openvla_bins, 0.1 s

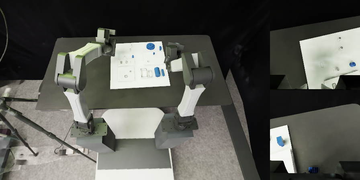R 246 -201 1010, 28 -47 84, 95 28 -16, 32. L -153 -237 964, 15 -29 94, 98 18 -10, 30. Camera 830, -1 -46 -89

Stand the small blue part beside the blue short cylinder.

128 128 128 128 128 128 109 128 128 128 128 128 128 103
